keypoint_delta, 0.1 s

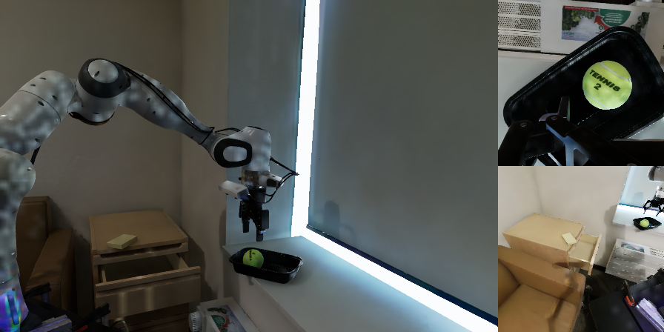R 18 373 1061, -2 100 -1, -47 0 88, 89. Camera 530, 0 13 99, 100 -2 0

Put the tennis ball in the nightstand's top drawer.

R502554502502500506506500498
